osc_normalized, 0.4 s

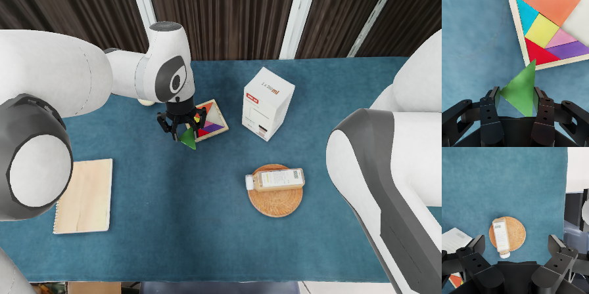R 330 -257 319, 0 -2 -100, -100 3 0, 85. L 511 109 69, -32 -4 -95, 16 -99 -1, 45. Camera 118 -16 871, 41 2 -91, 3 -100 -2

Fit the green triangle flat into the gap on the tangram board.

[0.000, 0.000, 0.000, 0.000, 0.000, 0.000, -1.00, 0.260, -0.176, -0.020, -0.011, 0.075, 0.203, 0.54]
